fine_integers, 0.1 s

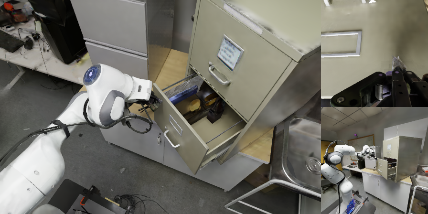R 564 -124 399, 50 -38 -78, 61 80 0, 0. Camera 114 -339 1104, 50 23 -83, 44 -90 1
56433,-12432,39899,7962,23557,-2747,0

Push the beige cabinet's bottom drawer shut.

62189,-15955,40303,7561,22722,-3081,0
